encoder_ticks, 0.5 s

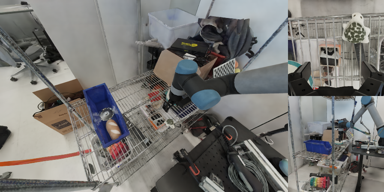R joints -193 -58 107 -140 -92 -194, 597 -16 85, 0 -5 -100, 0 100 -5, 78. Camera 402 322 597, 53 -36 -76, -54 -84 2
-153,1386,3268,455,997,-156,78

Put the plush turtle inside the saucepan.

-133,1368,3362,389,1023,-79,78
